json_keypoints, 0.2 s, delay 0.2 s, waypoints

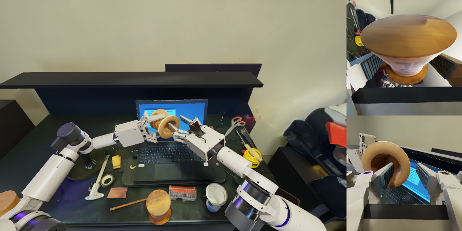R 587 -25 317, 81 57 -14, 58 -80 14, 46. L 590 13 309, 14 -97 21, -3 20 98, 72. Base. Camera 168 -1 676, 79 -2 -61, -2 -100 0
{"right": {"points": [489.8, -92.6, 334.4, 568.0, 1.7, 312.8, 606.4, -51.1, 322.1]}, "left": {"points": [572.8, 128.7, 283.9, 588.3, 22.0, 354.0, 591.1, 3.1, 263.5]}, "base": [0.0, 0.0, 0.000]}

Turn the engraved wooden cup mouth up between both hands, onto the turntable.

{"right": {"points": [489.8, -90.8, 335.5, 581.7, -15.4, 316.5, 593.5, -31.8, 319.3]}, "left": {"points": [572.7, 129.0, 284.3, 589.1, 18.1, 333.7, 590.5, 7.8, 284.9]}, "base": [-0.1, 0.0, 0.000]}
